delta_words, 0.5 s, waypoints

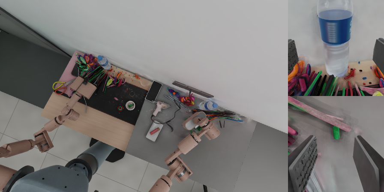R 325 1190 -92, 2 100 -4, -79 -1 -61, 38. L -350 1116 246, 50 24 83, 86 1 -52, 81. Camera 1249, 0 100 7, 100 0 0

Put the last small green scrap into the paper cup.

R left 1 down 29 away 6 tipaway 2 cw 9 tipleft 1 close 8 L open 1
